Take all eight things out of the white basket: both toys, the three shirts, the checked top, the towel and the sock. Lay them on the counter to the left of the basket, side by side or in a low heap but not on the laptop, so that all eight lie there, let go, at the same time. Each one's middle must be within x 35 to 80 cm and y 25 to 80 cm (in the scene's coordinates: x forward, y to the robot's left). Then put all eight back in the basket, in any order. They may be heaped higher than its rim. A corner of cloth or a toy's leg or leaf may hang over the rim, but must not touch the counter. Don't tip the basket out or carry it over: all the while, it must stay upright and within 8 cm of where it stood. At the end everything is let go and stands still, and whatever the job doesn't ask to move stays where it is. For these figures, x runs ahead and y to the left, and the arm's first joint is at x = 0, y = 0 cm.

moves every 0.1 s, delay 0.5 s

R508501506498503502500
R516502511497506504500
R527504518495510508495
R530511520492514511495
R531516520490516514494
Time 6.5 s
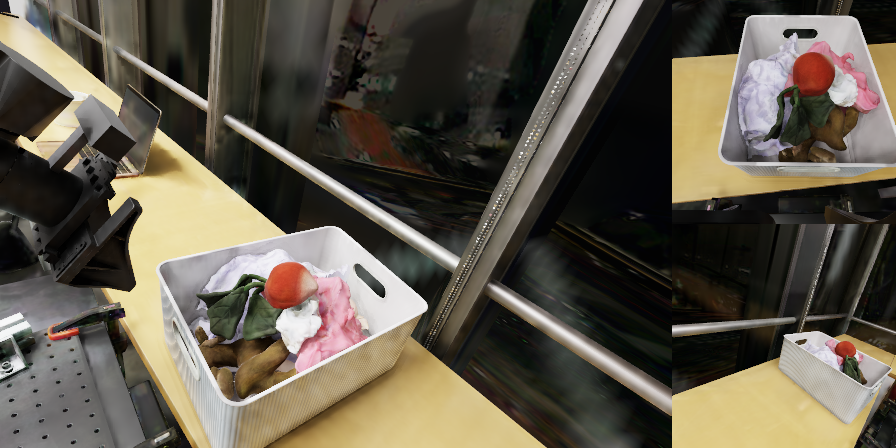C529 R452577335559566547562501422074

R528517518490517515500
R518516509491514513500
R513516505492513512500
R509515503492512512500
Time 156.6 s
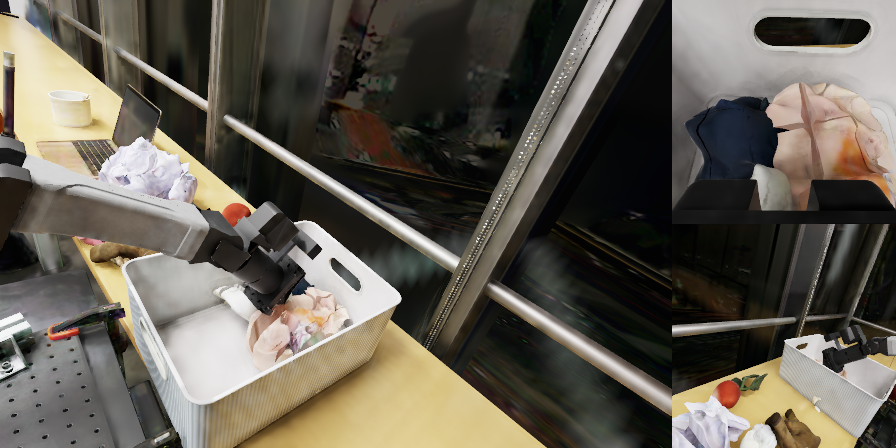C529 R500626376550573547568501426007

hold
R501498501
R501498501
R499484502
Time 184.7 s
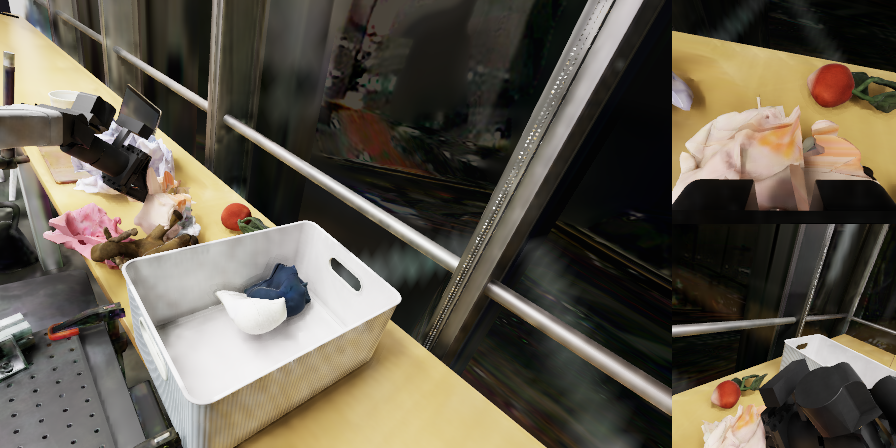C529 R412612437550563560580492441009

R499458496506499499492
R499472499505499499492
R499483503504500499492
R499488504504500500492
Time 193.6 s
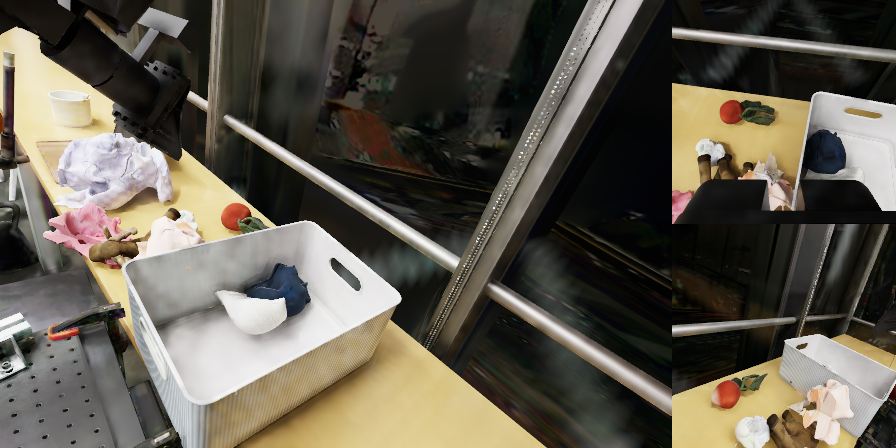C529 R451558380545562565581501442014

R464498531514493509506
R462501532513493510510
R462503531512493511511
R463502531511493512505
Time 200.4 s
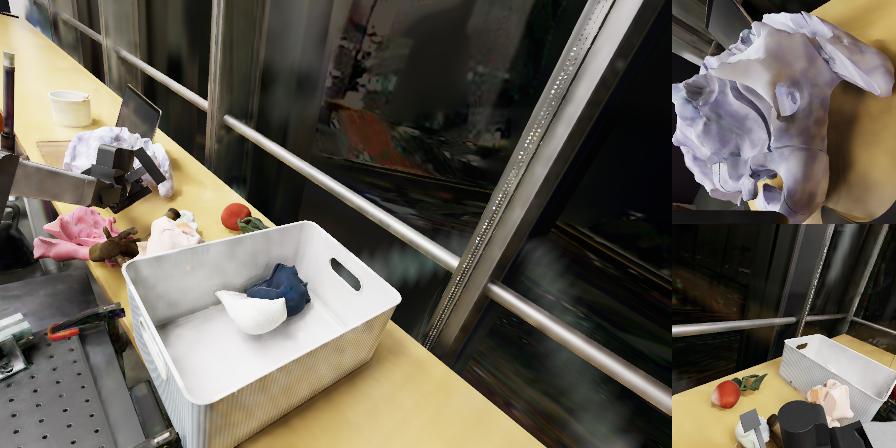C529 R377624458462532587562578498067

R498508498496501500468
R499504499498501499488
R501501500499501499489
R501501500500500499490
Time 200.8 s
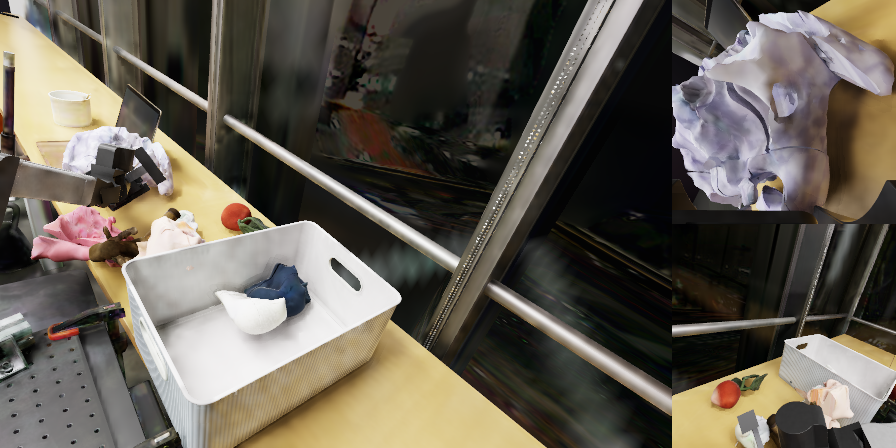C529 R377625458463533587562578496032

R501501500500500499490
hold
hold
hold
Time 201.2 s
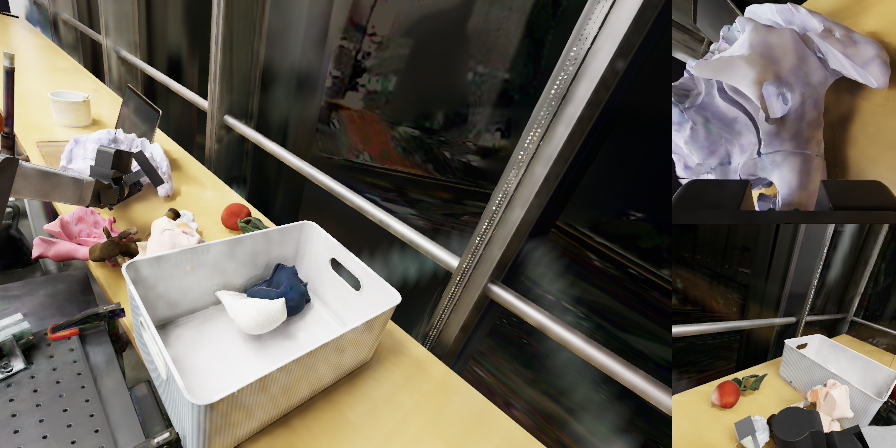C529 R376627457464536586562579493011

hold
hold
hold
hold
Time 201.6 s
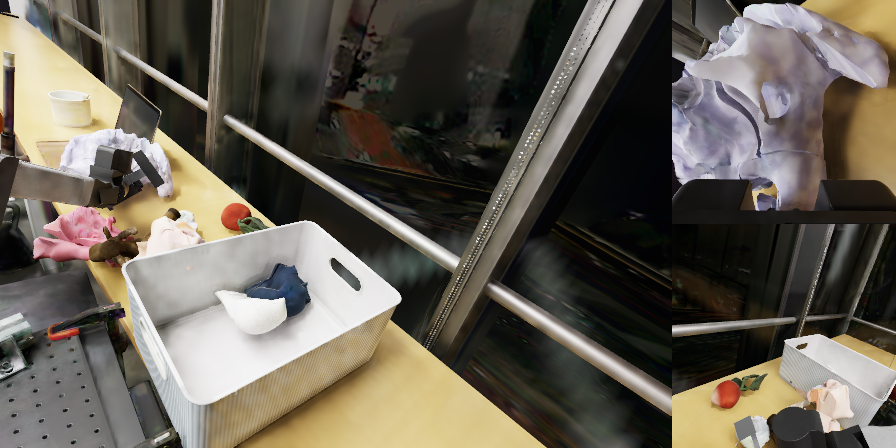C529 R376627457464536586562578493011

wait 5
R507493499500502499490
R513487499500503497490
R523480498500506495490
R532472498501508494490
R540467498501509493490
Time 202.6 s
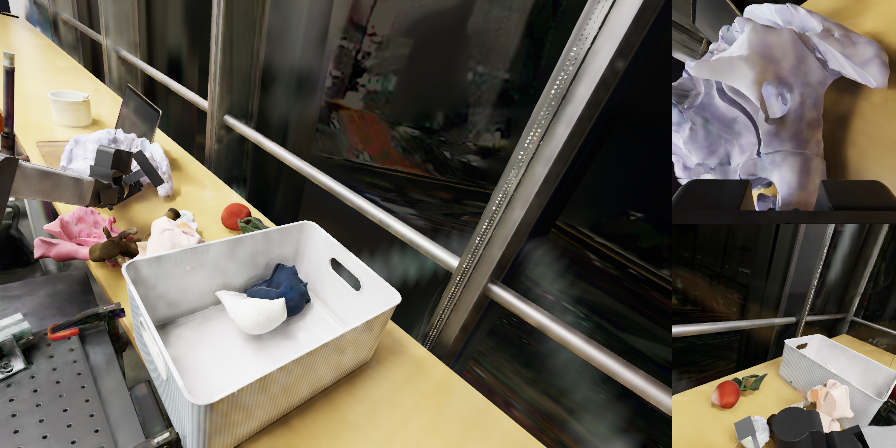C529 R376627457464536586562578493011

R548464499502511493490
R553465500503511493490
R551465502504511493491
R537465502505508495492
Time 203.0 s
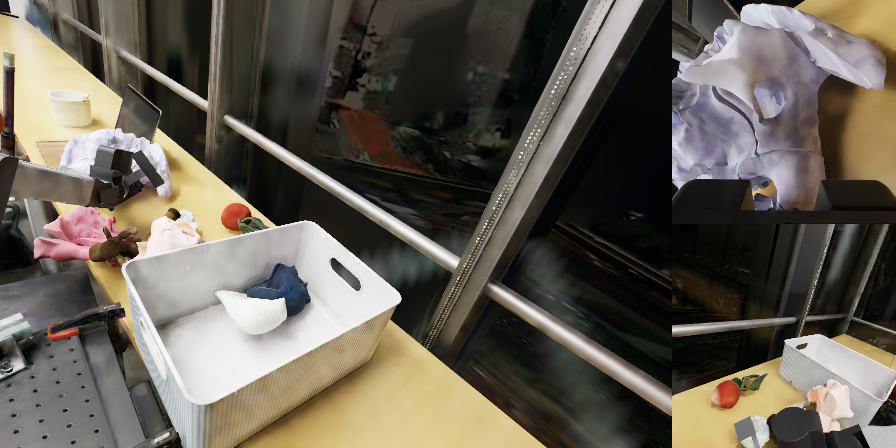C529 R377627457465538586564577492011

R530465504506506495494
R525463505506505496500
R524462506507505497500
R523463506508504498500
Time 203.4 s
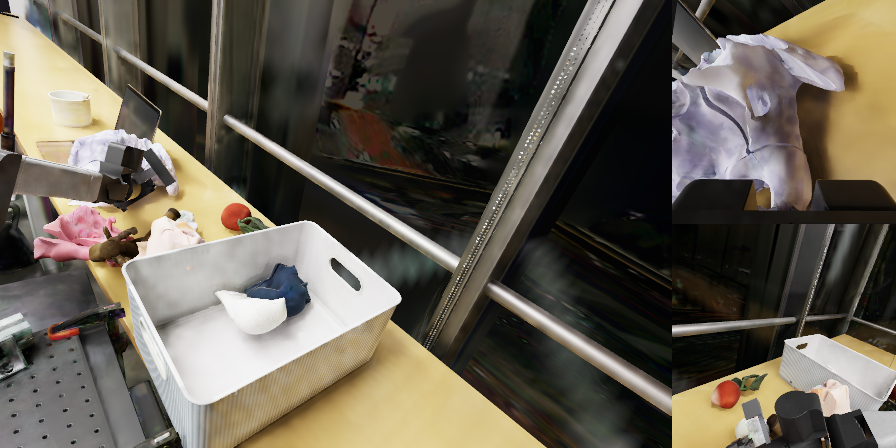C529 R389627457476543587568572484008

R521469505507504499500
R519472505507503499500
R516474505506503500500
R513476505506502500500
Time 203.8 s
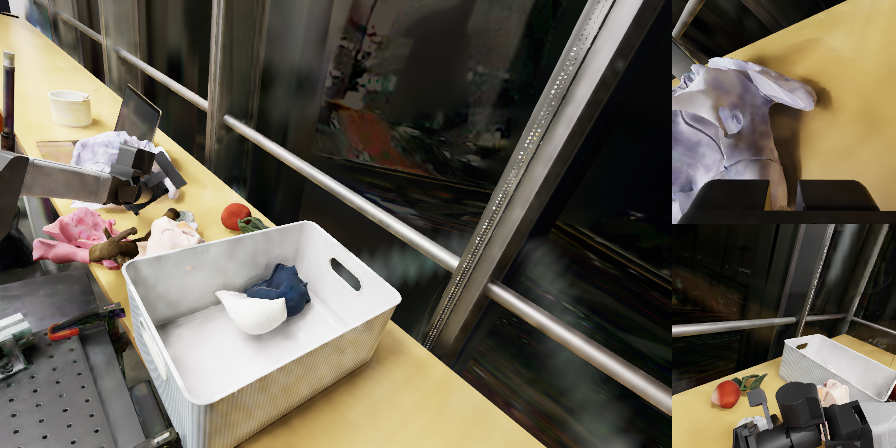C529 R397627457484545588571567478000

R512480505506502500500
R512483505506502500500
R511483504506502500500
R511483504506502501500
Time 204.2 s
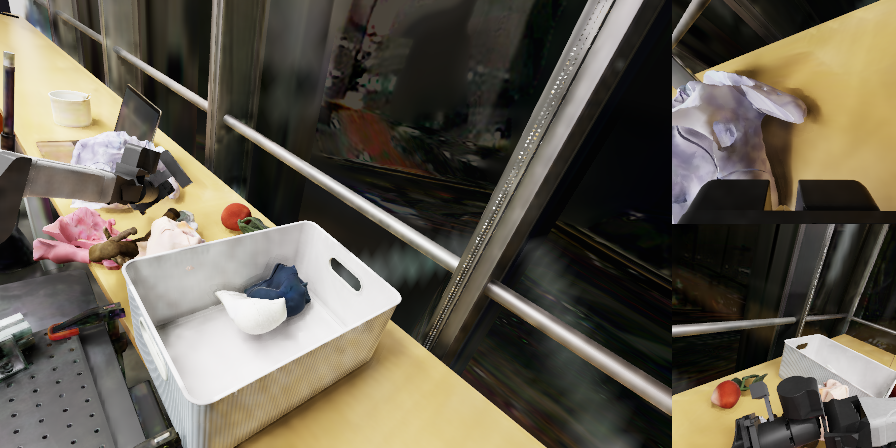C529 R401627457488545588572566477000

R511483504506502501500
R510483504506502501500
R510483504506502501500
R510483504506502501500
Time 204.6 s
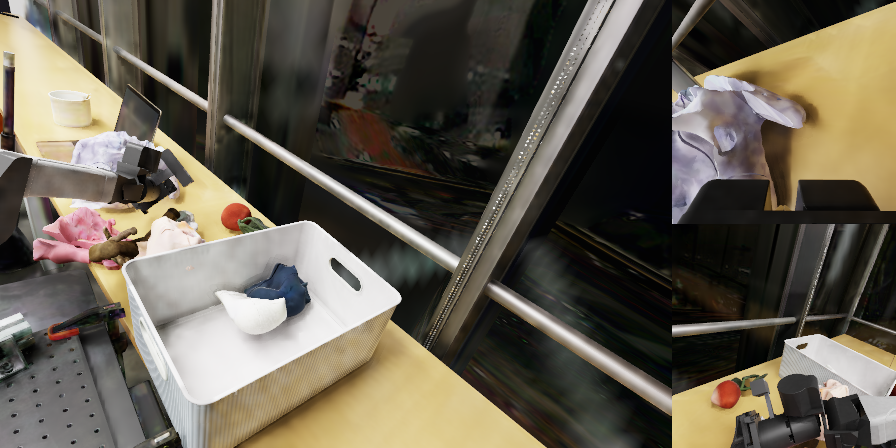C529 R402626457488544589572565477000

R509485504505502501500
R505487502503501501500
R500490501
R497492501
R496493501
R496493501
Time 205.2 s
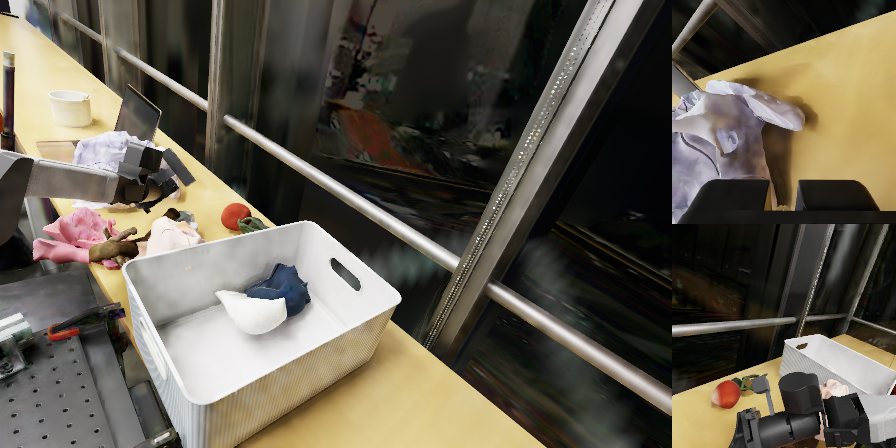C529 R404625458489542590572565478000

R497493501
R498493500
R499493500
R500494500
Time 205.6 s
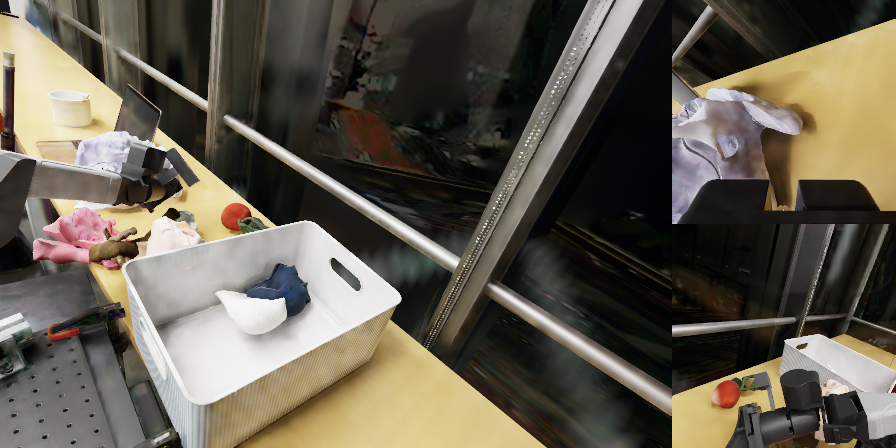C529 R406624458491541591572566478000

R500494500
R500494500
R500494500
R500496500
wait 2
R500502500
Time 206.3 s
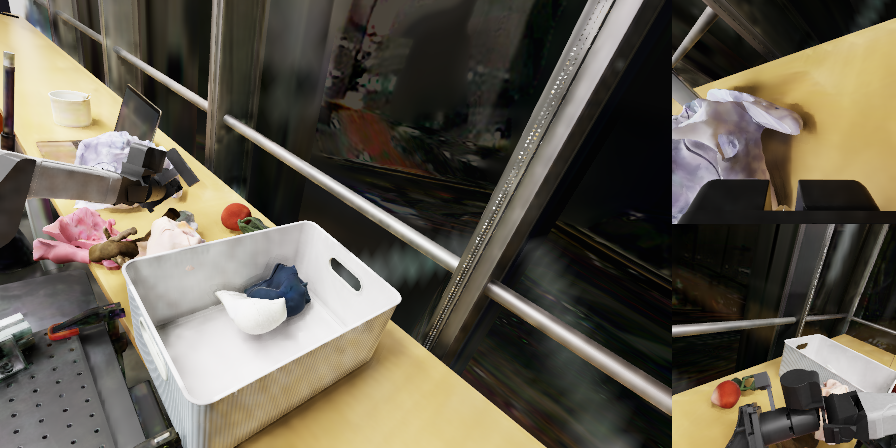C529 R406624458491541591571566477000

R500502500
hold
hold
hold
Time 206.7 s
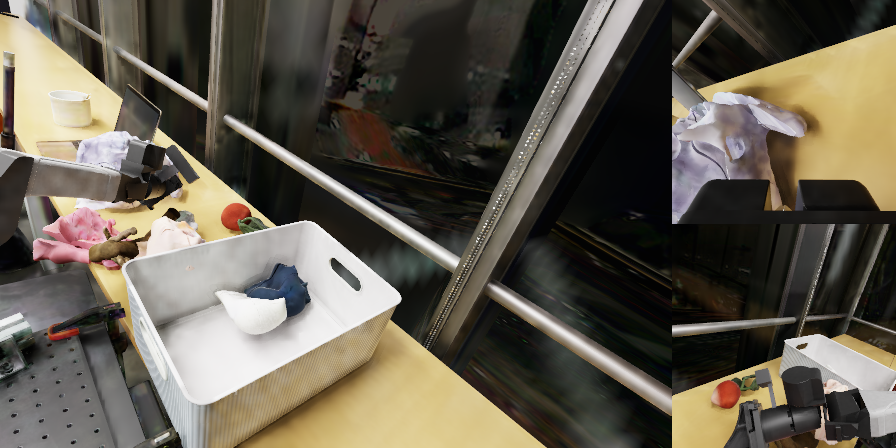C529 R406622458491540591571566478000

R500502500
R500502500
R500503500
R500491492500500499514
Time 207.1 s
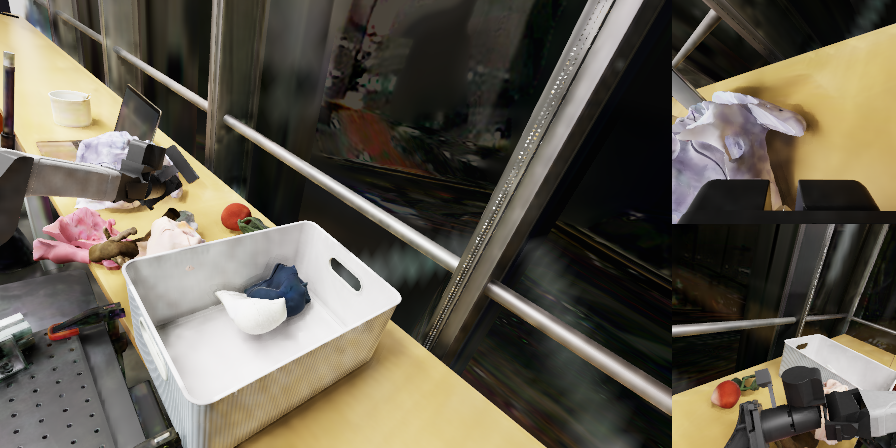C529 R406622458491541591571566478000

R501480484500500499505
R498466474497499494510
R496453469496498489500
R495451466493496484520
R494459463489495480509
R490479460484494480515
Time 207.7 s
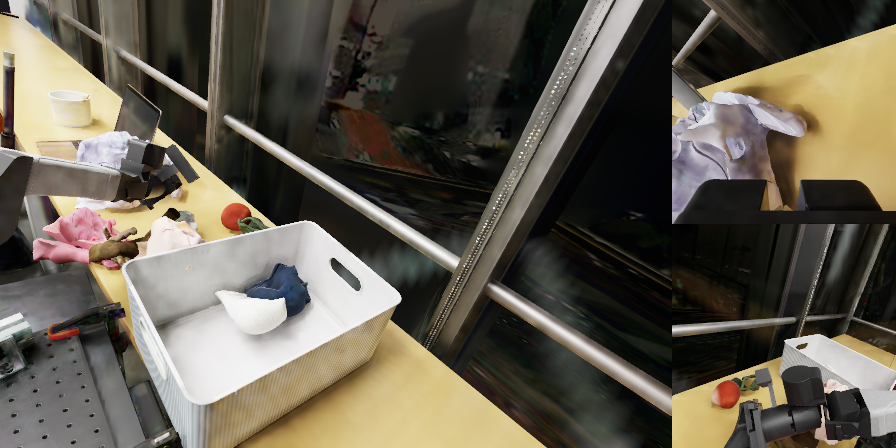C529 R406622457491541591571566477006

R486499457479493480507
R485509455476491481513
R487510454476490481507
R488505452477490481511
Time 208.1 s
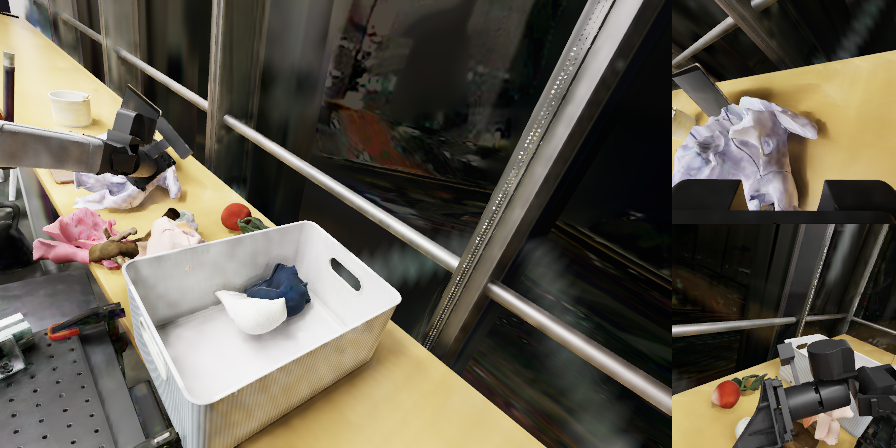C529 R406600448494543590579557478025

R489499452479489481506
R488496452480488482511
R488495455481487484506
R492500464485490488500
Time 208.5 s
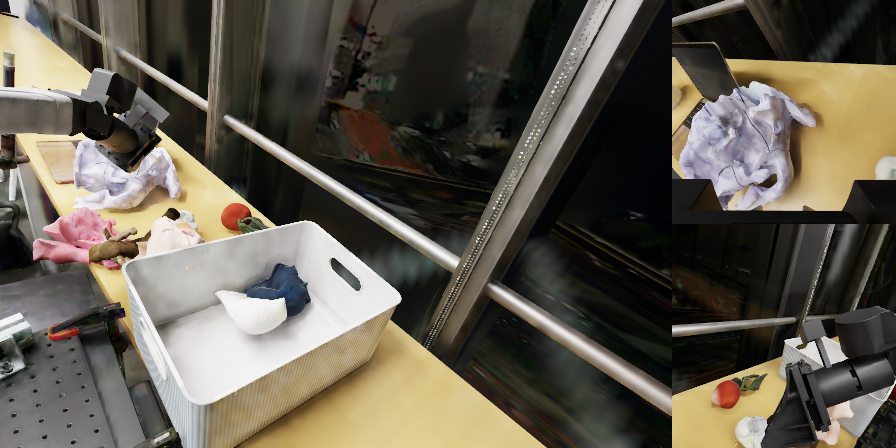C529 R401596438496558581589538477041

R494503468486491489505
R495505471487492491507
R495503474488492492500
R494501478490492493500
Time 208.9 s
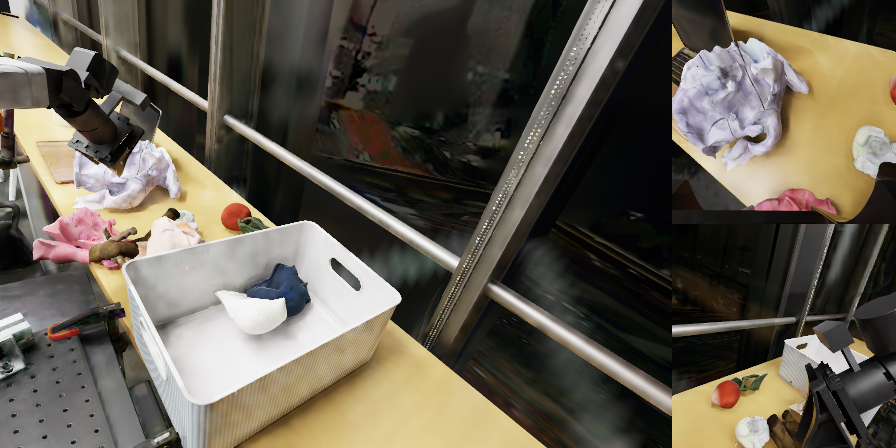C529 R398593427498570571596522481051

R496501484493494494500
R496503486494495495500
R496502487494495496500
R496500488495495496500
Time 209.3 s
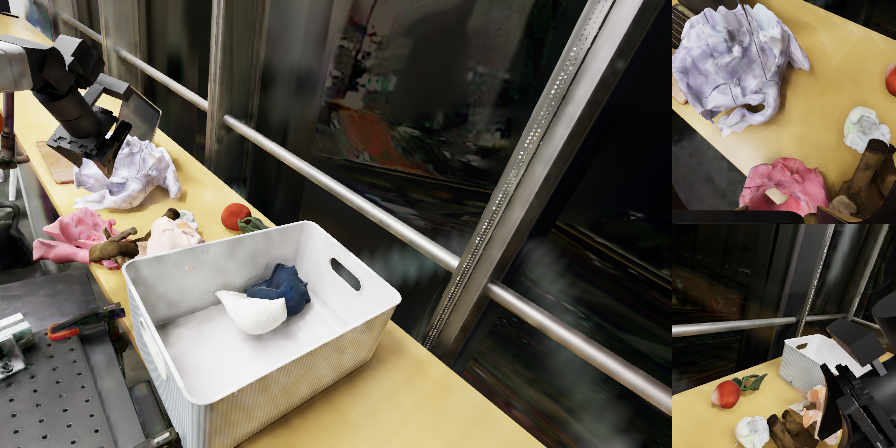C529 R395592418500579561599510488060

R495498488495495496500
R495499489495495496500
R495499490496496496500
R497501493497497497500
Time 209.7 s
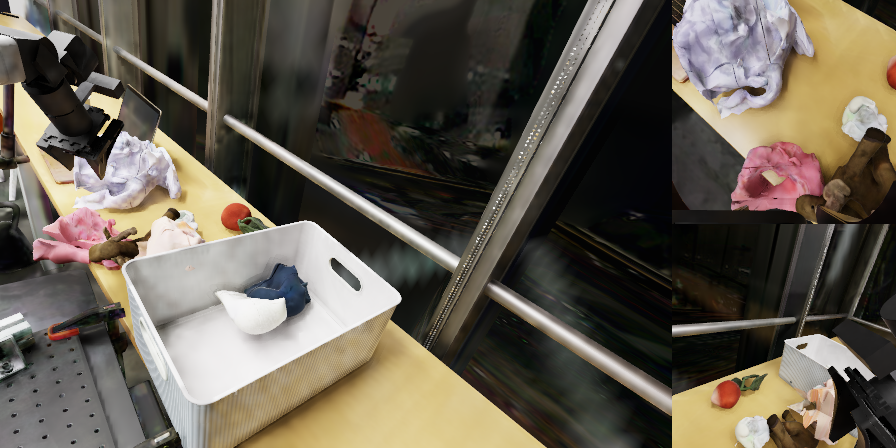C529 R394592415500582557599506491059

R498503495497497498500
R499502497498498498500
R499502498
R499503499
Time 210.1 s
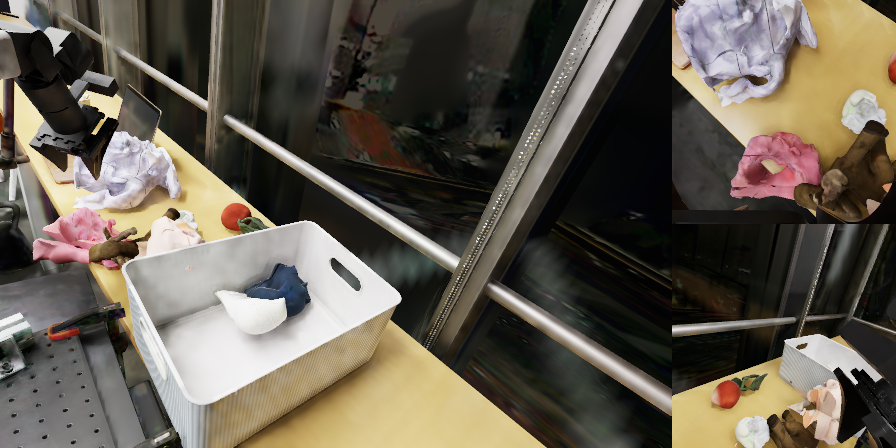C529 R393590412500584554600503495059

R499503499
R498503499
R499503499
R499503499
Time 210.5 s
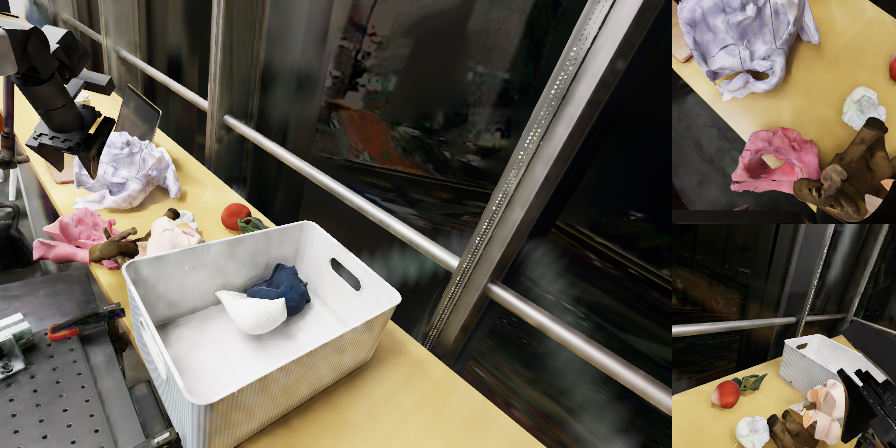C529 R393590411500585552600502496059

R500503499
R500503499
R500503499
R500503499
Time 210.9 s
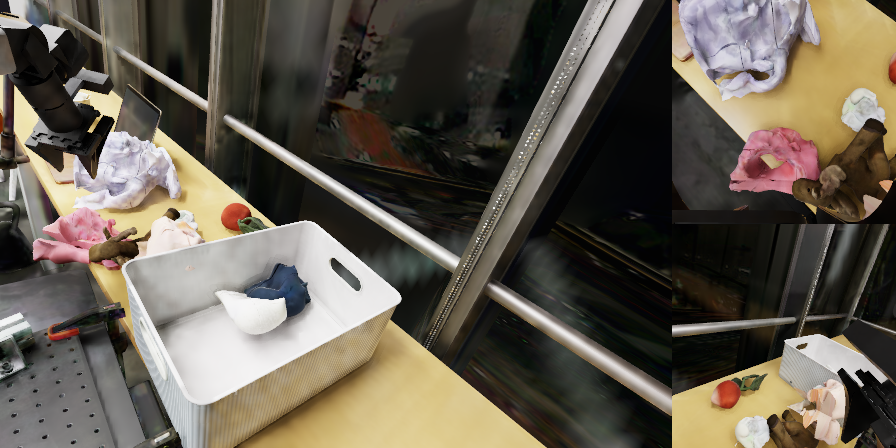C529 R393590411501585552600501497059

R500502499
hold
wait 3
R498512506499501500495
R496525511498502500495
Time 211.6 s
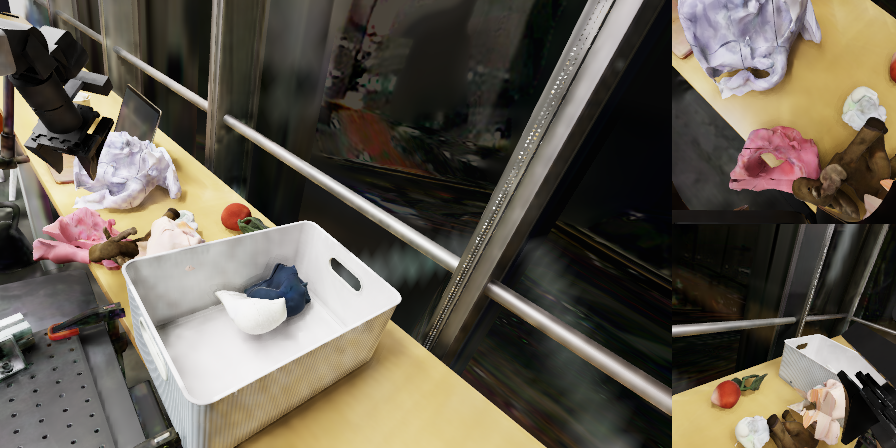C529 R393591410501586552600501497059

R494538517498504500489
R493549522497505501492
R495547522497505501500
R496550523497505501494
R496550523497506501488
R497540521499506501500
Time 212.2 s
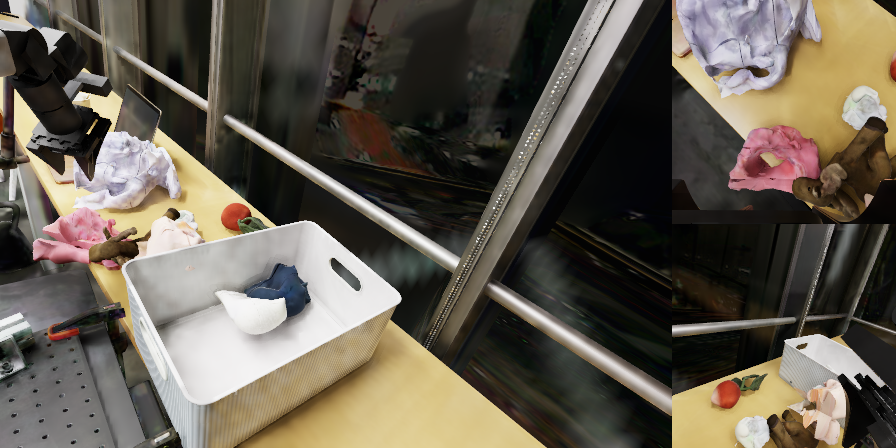C529 R392593411502586551600500497048

R495544521498505501494
R495545523499505501491
R497537522500505501500
R497539521501504501500
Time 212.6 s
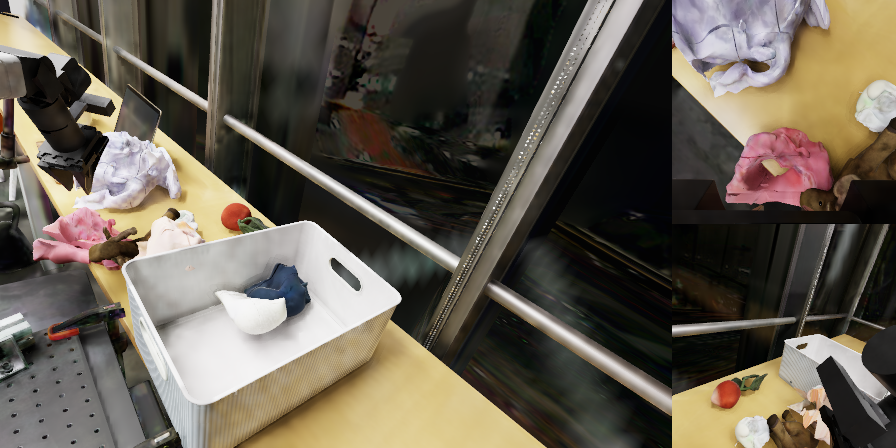C529 R390604415503588548600500494032

R498537519501504501500
R499532518502504501500
R499534515500503501500
R499534512
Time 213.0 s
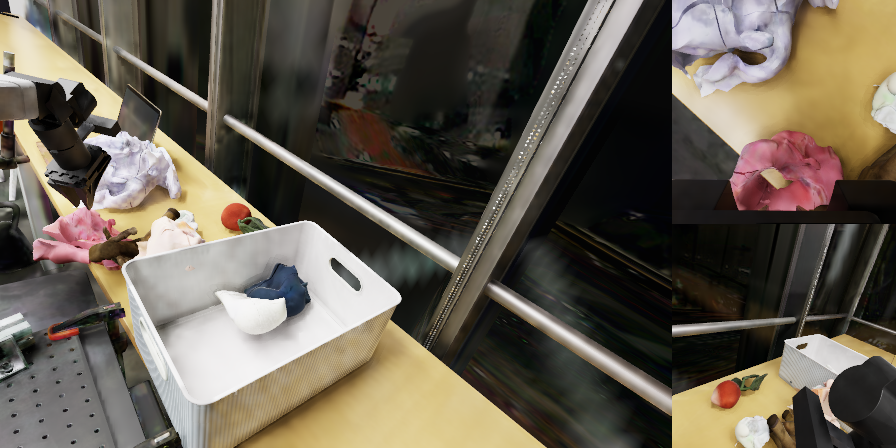C529 R389616418504590544600500491026

R499529510
R499526511
R499525510
R498527509
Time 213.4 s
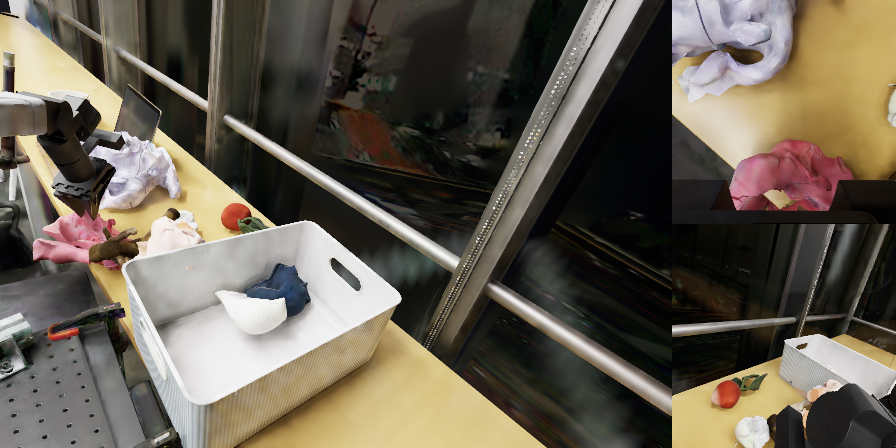C529 R389623421505590544599500489025

R498527507
R498528506
R499530506498502501500
R499532506498502501500
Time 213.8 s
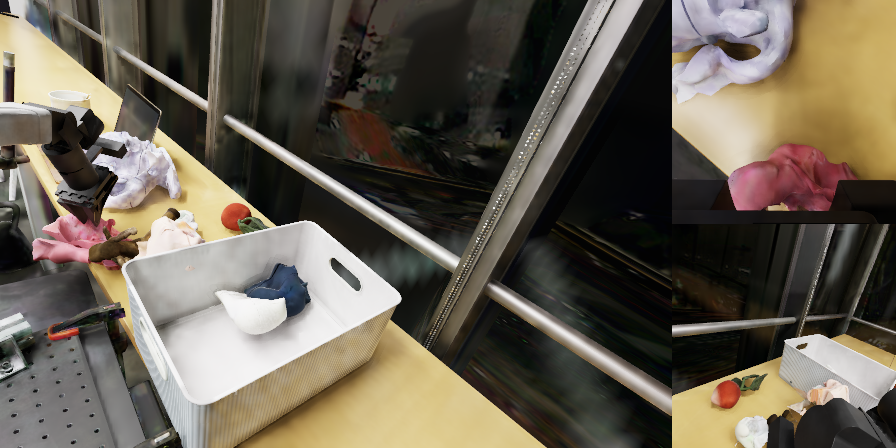C529 R389627422505590543599500489025

R498533506497502501500
R498531505497502501500
R499531504497502501500
R499531501496502501500
